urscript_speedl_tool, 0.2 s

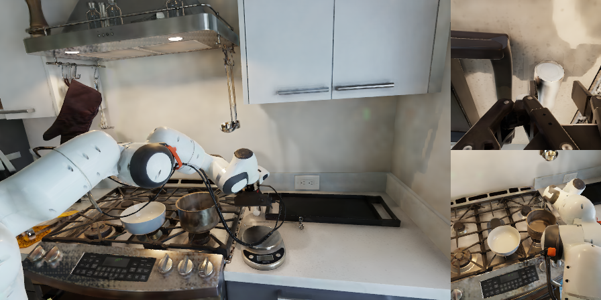R 92 555 1043, 13 89 44, -98 4 20, 44. Camera 587, -2 25 97, 100 8 0

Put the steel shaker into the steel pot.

speedl(in_tool([0.000, 0.002, 0.051, 0.01, 0.00, -0.02]), a=5)
rq_move(125)
